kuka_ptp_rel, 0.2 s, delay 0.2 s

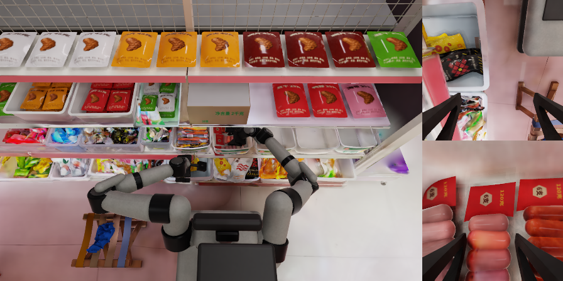R joints -36 34 -41 -91 5 20 -61, 517 -40 444, 5 65 -76, 100 -2 4, 57. L joints -55 73 -75 -141 -7 57 -58, 309 186 474, 1 0 -100, -100 0 -1, 89. Camera -106 33 1592, 47 2 -88, 2 -100 -1

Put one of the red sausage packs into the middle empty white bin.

R: PTP_REL {A1 -0.13, A2 0.00, A3 0.11, A4 0.00, A5 0.09, A6 0.07, A7 -0.02}
R: GRIP(17.8)
